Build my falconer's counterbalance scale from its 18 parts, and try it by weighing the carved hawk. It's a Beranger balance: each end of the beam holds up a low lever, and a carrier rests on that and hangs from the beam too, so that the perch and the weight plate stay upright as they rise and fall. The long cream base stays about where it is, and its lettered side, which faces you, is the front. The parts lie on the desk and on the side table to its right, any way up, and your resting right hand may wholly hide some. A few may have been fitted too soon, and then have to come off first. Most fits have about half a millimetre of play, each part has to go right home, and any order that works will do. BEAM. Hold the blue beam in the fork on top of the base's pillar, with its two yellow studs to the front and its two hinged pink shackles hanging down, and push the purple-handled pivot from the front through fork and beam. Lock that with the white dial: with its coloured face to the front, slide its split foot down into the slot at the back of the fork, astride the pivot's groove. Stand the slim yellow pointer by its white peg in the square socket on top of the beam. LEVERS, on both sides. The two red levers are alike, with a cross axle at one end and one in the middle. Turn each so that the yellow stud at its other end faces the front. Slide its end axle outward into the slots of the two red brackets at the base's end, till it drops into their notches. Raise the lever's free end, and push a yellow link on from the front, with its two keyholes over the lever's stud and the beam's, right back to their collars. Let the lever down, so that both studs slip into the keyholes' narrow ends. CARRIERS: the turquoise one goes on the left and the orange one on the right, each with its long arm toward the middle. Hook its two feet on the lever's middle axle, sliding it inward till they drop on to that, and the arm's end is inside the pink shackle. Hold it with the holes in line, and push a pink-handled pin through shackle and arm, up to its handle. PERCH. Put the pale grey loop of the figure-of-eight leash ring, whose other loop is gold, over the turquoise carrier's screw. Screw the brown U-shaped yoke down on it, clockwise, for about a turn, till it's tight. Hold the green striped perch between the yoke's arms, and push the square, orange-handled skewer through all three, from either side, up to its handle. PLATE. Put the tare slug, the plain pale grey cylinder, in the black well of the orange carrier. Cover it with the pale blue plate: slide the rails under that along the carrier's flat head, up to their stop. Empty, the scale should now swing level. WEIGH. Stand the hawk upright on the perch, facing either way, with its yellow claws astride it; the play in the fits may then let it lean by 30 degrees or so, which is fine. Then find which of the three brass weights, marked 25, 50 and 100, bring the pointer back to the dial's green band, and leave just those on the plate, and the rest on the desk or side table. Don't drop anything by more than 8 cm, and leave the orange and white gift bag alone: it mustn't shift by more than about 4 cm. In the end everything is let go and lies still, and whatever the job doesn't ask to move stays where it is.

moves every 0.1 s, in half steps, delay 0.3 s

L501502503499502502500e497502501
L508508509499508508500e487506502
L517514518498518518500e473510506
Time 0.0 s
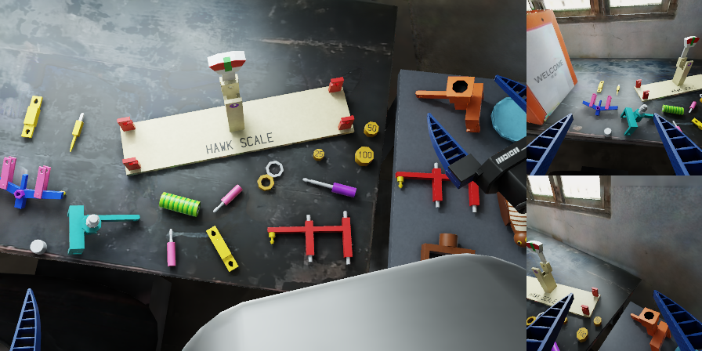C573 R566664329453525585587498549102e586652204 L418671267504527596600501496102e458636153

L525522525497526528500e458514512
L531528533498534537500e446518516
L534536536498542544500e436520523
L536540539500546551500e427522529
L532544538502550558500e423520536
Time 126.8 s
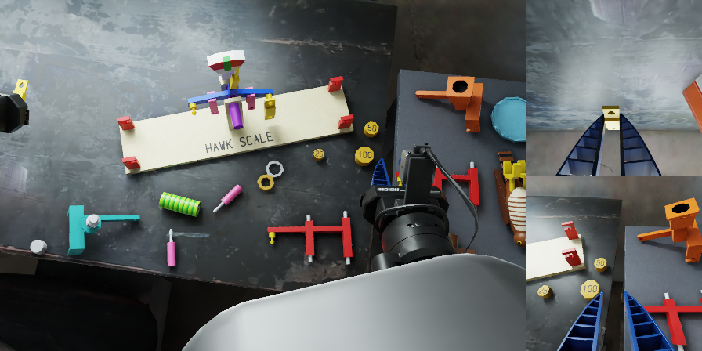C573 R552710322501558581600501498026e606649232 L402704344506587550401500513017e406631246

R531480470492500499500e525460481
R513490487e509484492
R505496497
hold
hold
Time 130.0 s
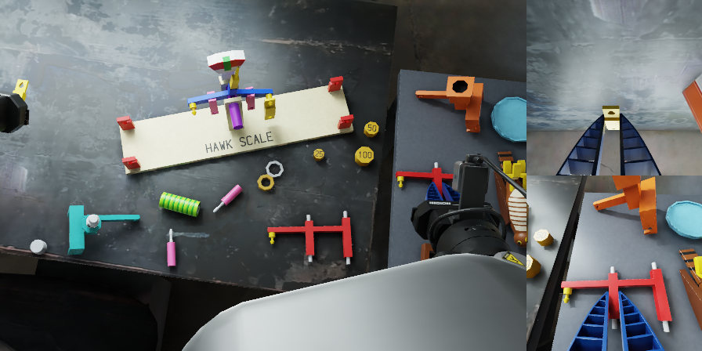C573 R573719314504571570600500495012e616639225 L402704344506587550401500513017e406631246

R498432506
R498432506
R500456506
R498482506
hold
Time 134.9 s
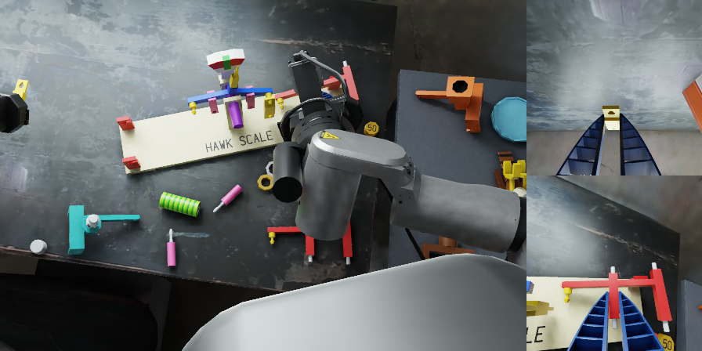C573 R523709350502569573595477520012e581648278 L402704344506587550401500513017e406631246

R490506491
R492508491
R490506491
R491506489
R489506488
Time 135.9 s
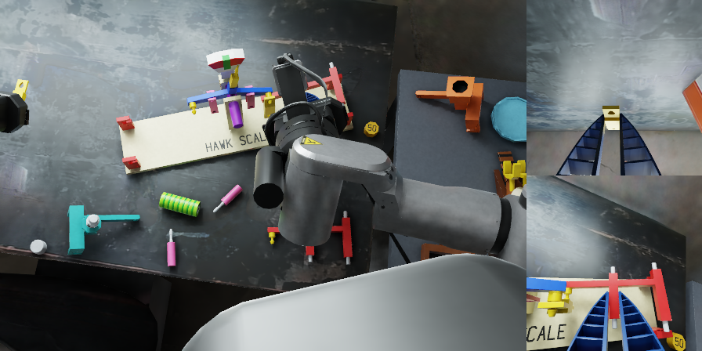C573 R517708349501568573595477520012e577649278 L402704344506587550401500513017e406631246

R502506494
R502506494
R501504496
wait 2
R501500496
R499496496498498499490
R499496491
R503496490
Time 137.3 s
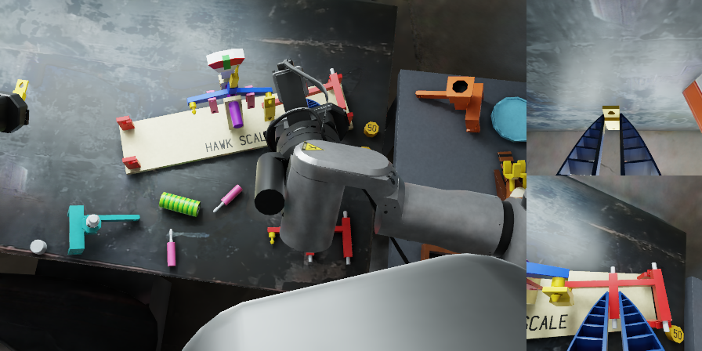C573 R517709346501569572595477521012e578649277 L402704344506587550401500513017e406631246

hold
hold
R501500503
hold
hold
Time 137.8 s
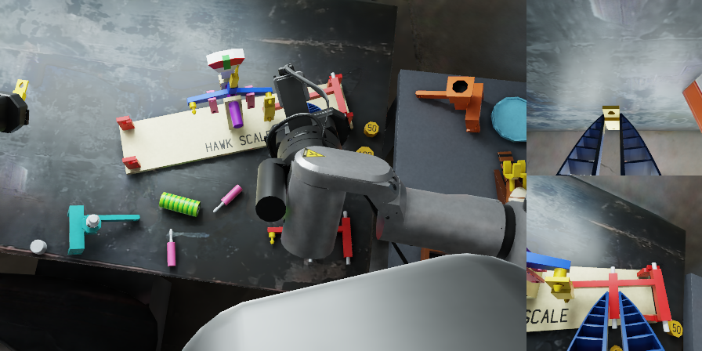C573 R518709345501569572595477521012e578649276 L402704344506587550401500513017e406631246

R500502500
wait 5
R497502503501500498490
R491502508502500494490
R484500503
R483496501500500500490
R490498499
R492500499498500506490
R490502499496500511490
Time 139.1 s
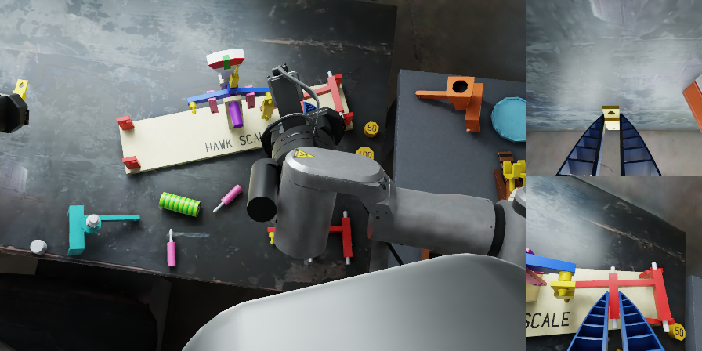C573 R516709345503568573595475520012e576650277 L402704344506587550401500513017e406631246

R492502499497500510490
R498506499498500514490
R498508499495500522490
R506510500494502519490
R504504499497502510490
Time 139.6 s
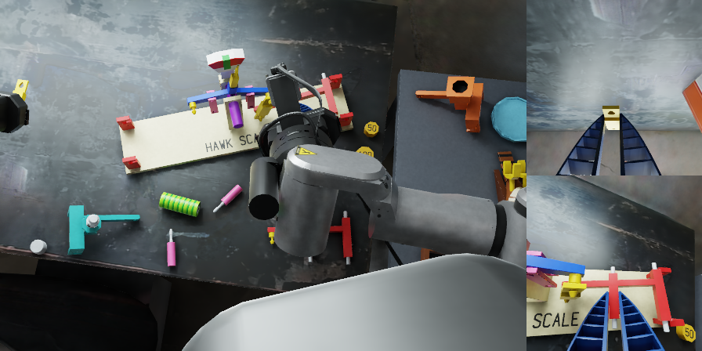C573 R513710345497569572596481521012e576650276 L402704344506587550401500513017e406631246

hold
hold
hold
hold
R502498501500494500490
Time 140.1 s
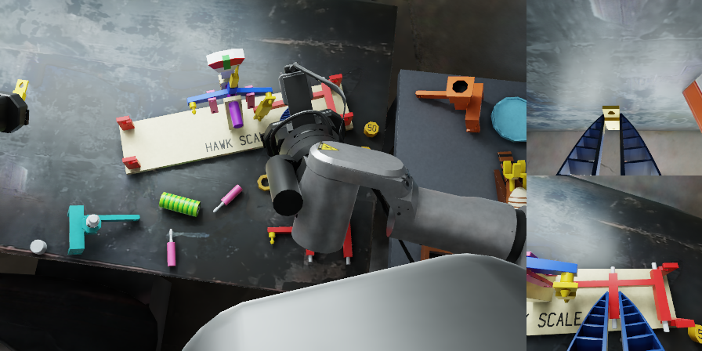C573 R514711345491571570597491521012e581650275 L402704344506587550401500513017e406631246

R504498499500490500490
R506500500501492498490
R504502499
R503502499
hold
R503500499
R503500499
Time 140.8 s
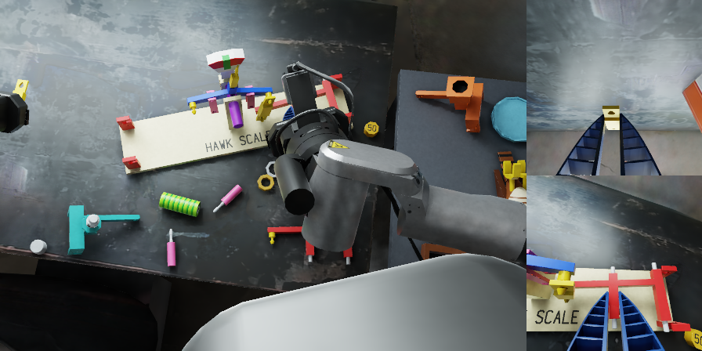C573 R515711345488571570596491525012e584649275 L402704344506587550401500513017e406631246

R503502497
R501502496
R501502496
R501502496
R503502499501502498490
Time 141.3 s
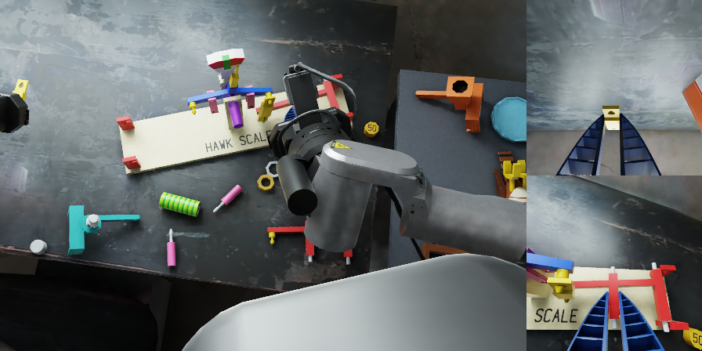C573 R515711345488571570596491526012e584649275 L402704344506587550401500513017e406631246

R502500501501504498490
R501502503501506498490
R501502503501506498490
R503502503
R505500504500504500490
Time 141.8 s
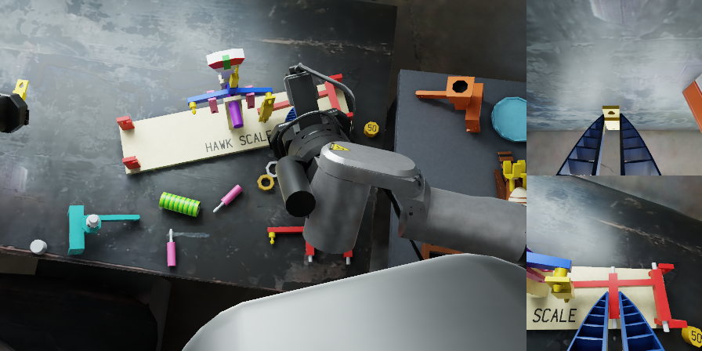C573 R516711345489571570596491525012e584649275 L402704344506587550401500513017e406631246

R507500504
R509500505499502497490
R511500504
R515500505
R515500505
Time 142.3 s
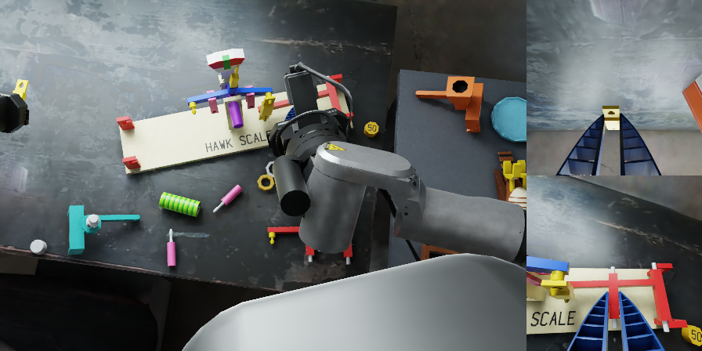C573 R516711345491571570597490522012e583649275 L402704344506587550401500513017e406631246

R511500504
R508500502501502504490
R503502503499502508490
R504502501
hold
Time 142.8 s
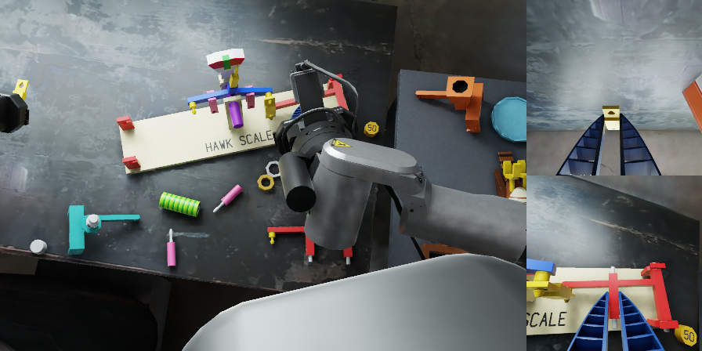C573 R519712346492571570597490522012e584649275 L402704344506587550401500513017e406631246

hold
hold
hold
hold
hold
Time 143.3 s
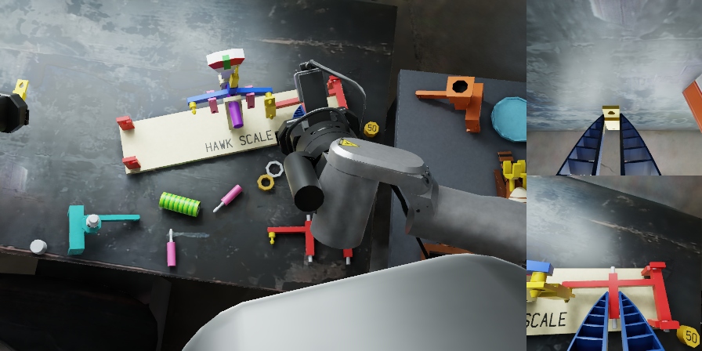C573 R519712346490571570597493521012e586649274 L402704344506587550401500513017e406631246

hold
hold
hold
R500500500500500500514
R500500500500500500510
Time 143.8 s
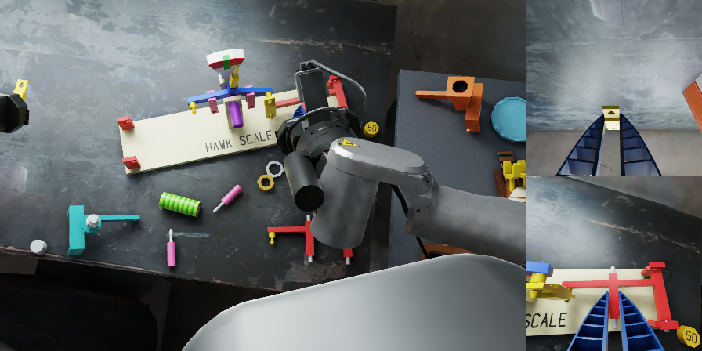C573 R519712346490571570597493521012e586649274 L402704344506587550401500513017e406631246

R500500500500500500508
hold
hold
hold
R501492492
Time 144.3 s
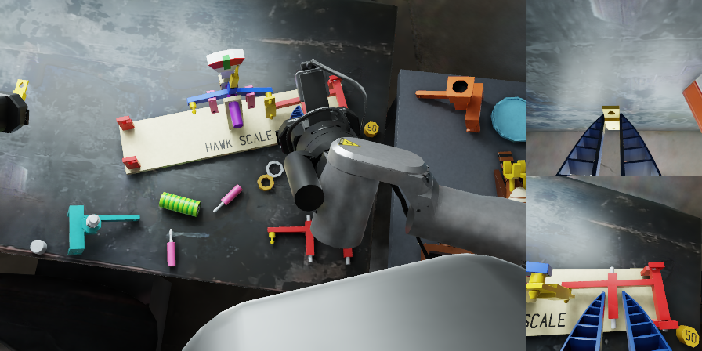C573 R519712346490571570598493521021e586649274 L402704344506587550401500513017e406631246

R501484484
R503470472
R505462464
R501474477
R500490494
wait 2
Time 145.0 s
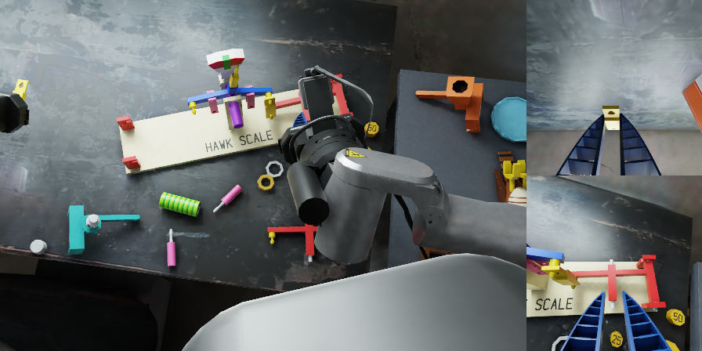C573 R520707341490571570598493521021e588648273 L402704344506587550401500513017e406631246

hold
hold
R500464500
R500430500
R494444504
R494478504
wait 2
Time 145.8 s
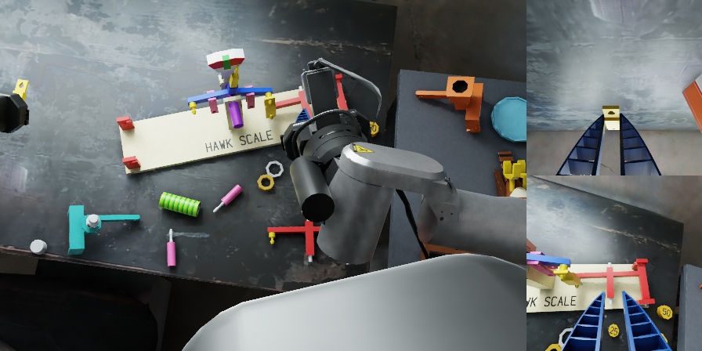C573 R520698340491571570598493521021e590647274 L402704344506587550401500513017e406631246

R503500499e503500499
R515500501496502501500e509502492
R531500502491504501500e516504484
R549498505489506501500e523504476
R564496504487508500500e529504468
R577492502487508502500e536504461
R588488501487508502500e542502455
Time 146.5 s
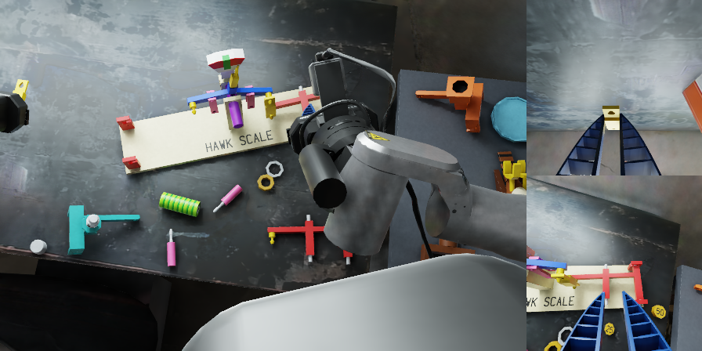C573 R524697340491574567598494520021e592646273 L402704344506587550401500513017e406631246

R601484501489508503500e544500449
R608478499491506501500e545496445
R611474496494506500500e546492443
R611468494496504499500e543490445
R611464490e541486444
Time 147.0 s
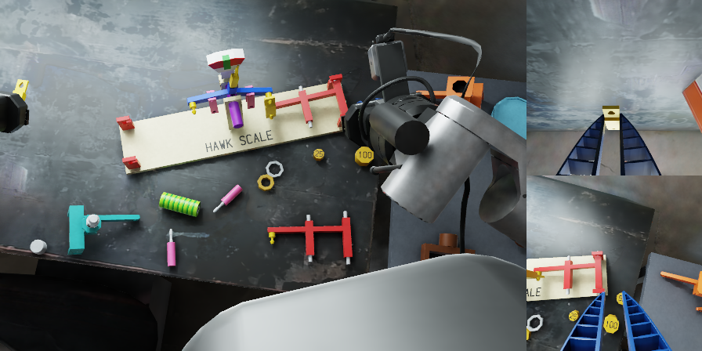C573 R544694340493581558598497517021e601647263 L402704344506587550401500513017e406631246

R605460488499500496500e536484447
R595458487502498494500e533484452
R582460487504500495500e529482457
R569466487502500494500e522484463
R550474489502498494500e515488473
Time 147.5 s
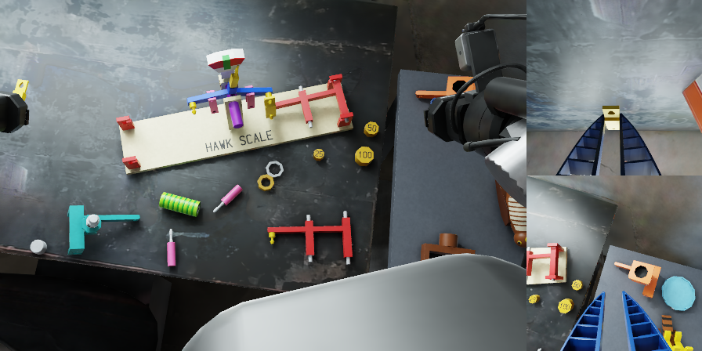C573 R567687338494583555598495518021e610644251 L402704344506587550401500513017e406631246

R532484493e510492482
R514494496e505496491
hold
hold
hold
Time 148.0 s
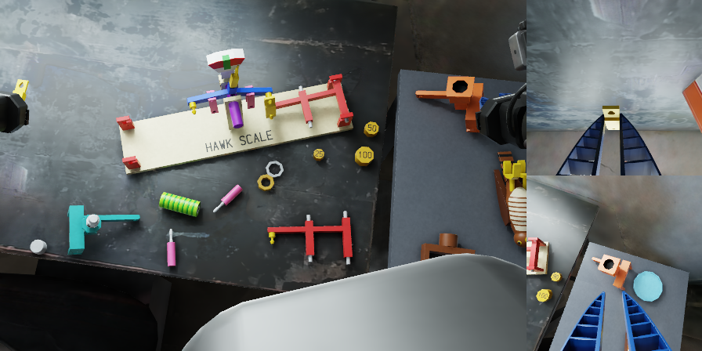C573 R582679335497582557598491519021e615641243 L402704344506587550401500513017e406631245

hold
L509488499509496486490
L520474498519492475490
L520466492521488469490
L524462491519488468490
L524458491517488468490
L526456492516488465490
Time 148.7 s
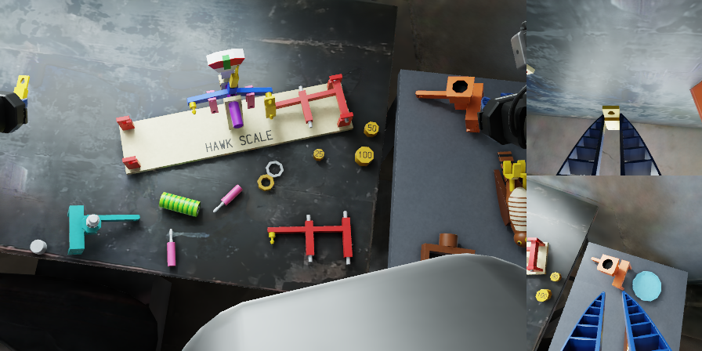C573 R583679335497582557598491519021e615641243 L405701344514581557401510510017e404633241

L526454490514488464490
L528452490512488464490
L531452489510488463490
L531454489510488463490
L533456490507490465490
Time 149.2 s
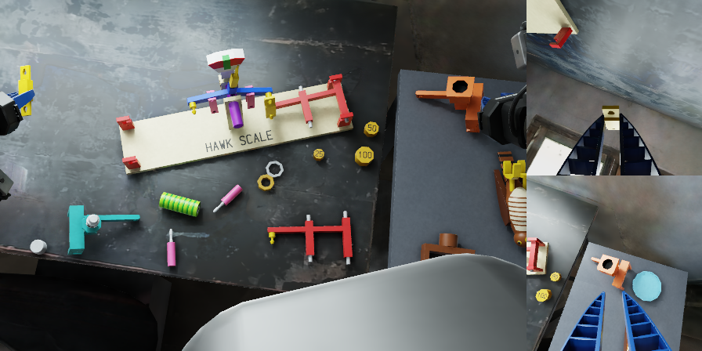C573 R583679335497582557598491519021e615641243 L412689342531565570408539503017e402636229

L533456488506490462490
L535456488506488462490
L535460488504488463490
L536462486502490463490
L535462488502490463490
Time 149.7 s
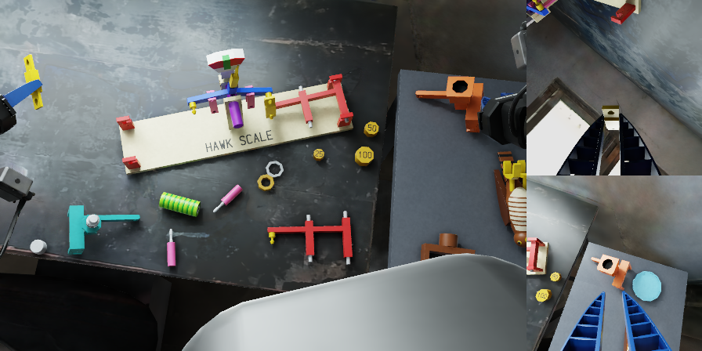C573 R583679335497582557598491519021e615641243 L421677340542548577426567499017e402640221

L535466488502488463490
L538466487500488462490
L536470486498490461490
L536472486498490461490
L529480488497492470490
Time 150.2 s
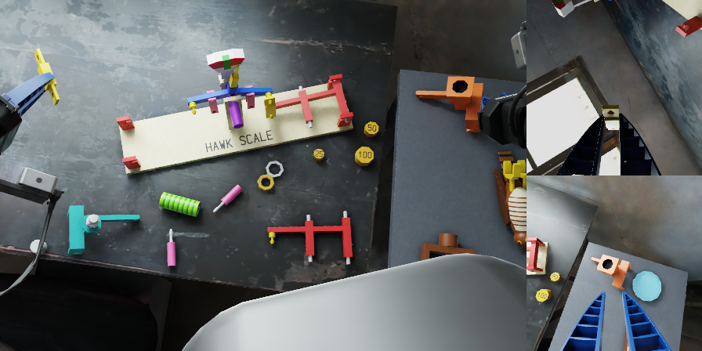C573 R583679335497582557598491519021e615641243 L430667337547531582453588493017e405644214

L524486491497494478490
L519488494498494480490
L519492494499496483490
L512498495499498489490
L511498497497498489490
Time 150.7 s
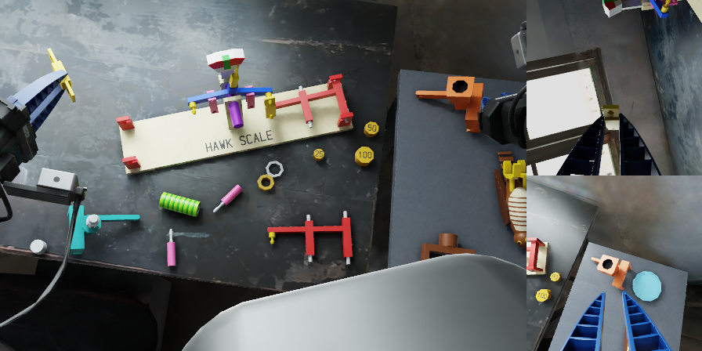C573 R583679335497582557598491519021e615641243 L437661335548520586479597488017e408647209

L514496496498496487490
L516496495498496487490
L515498494497496489490
L512496495497498491490
L511498497499498491490
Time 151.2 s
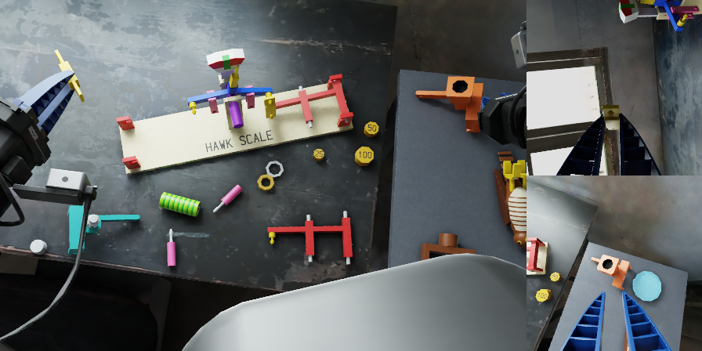C573 R583679335497582557598491519021e615641243 L440660334547516587491599487017e409649207

L509498499499498491490
L509500497499498491490
L509498497499498491490
L509498497497496491490
L511498497497496491490
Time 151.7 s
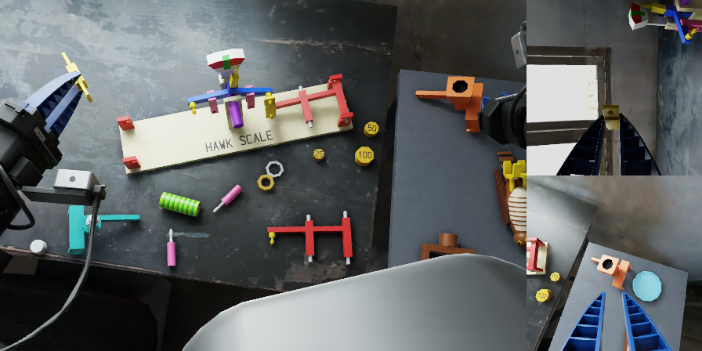C573 R583679335497582557598491519021e615641243 L442659333546514588499599485017e410649205

L512500495498498493490
L510500495498498493490
L509500497499498491490
L509500497499498491490
L509500497499498491490
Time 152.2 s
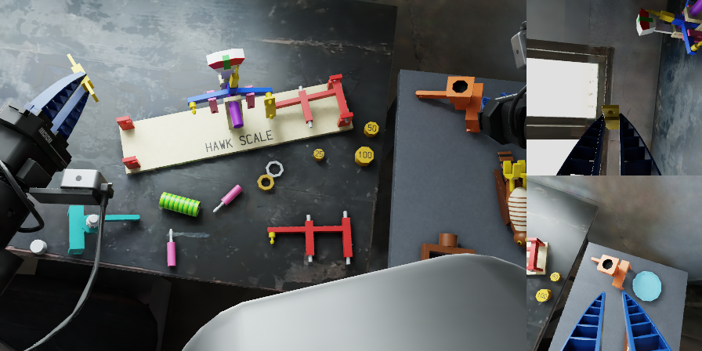C573 R583679335497582557598491519021e615641243 L444658332545512589508598483017e410649204

L507500498
hold
hold
hold
L512500495495496488490
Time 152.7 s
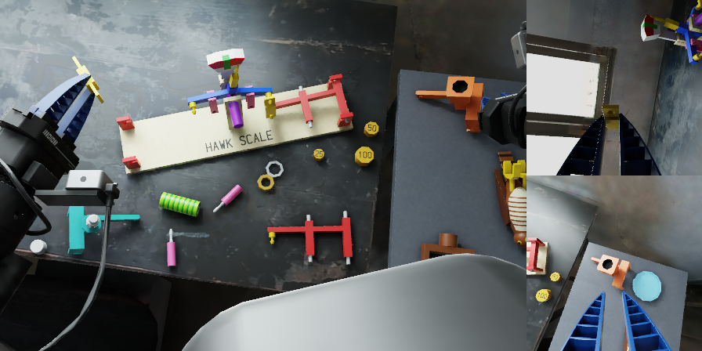C573 R583679335497582557598491519021e615641243 L446658332544510589513598482017e411650203

L523498493493492477490
L526502492494494479490
L526504492492494479490
L526506492492492474490
L526504490494494481490e462462515
L526508492492494480490
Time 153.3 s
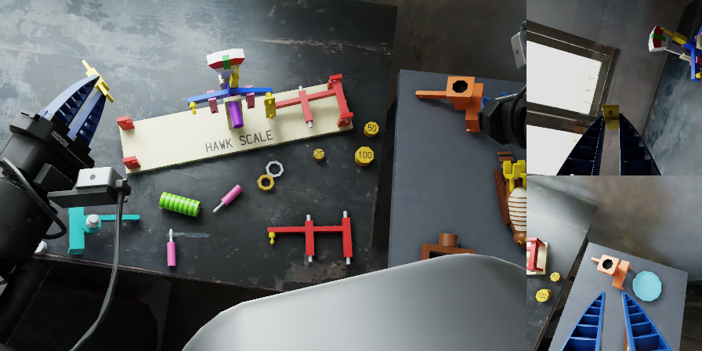C573 R583679335497582557598491519021e615641243 L449658331541508591529593479016e409648202

L525512493489492475490e470466528
L528512492492494479490e489490520
L527510494492494480490
L525512495490490478490
L525512495492492479490
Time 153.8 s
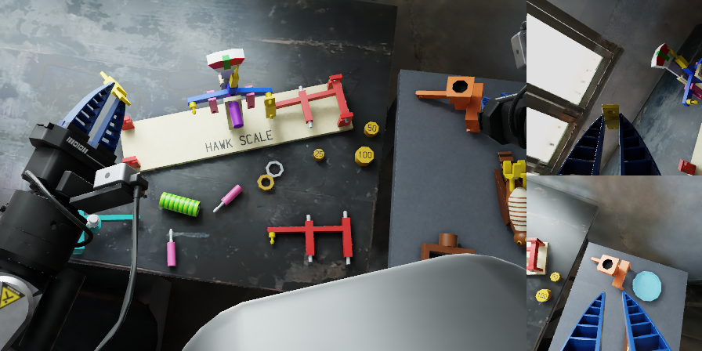C573 R583679335497582557598491519021e615641243 L455659329535506593550583476016e402640206

L525514495490492478490
L523516495488490477490
L525516495490492478490
L522518497492492479490e528530497
L520522496490490478490
